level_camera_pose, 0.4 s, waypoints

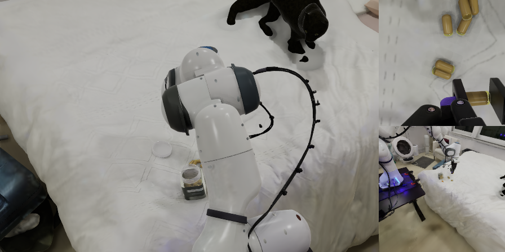R 63 1330 1410, 5 100 5, -66 0 75, 26. Camera 1454, 0 68 74, 100 0 0
R516832603505600505434500575026

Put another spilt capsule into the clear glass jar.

R509826581512599505416508553000
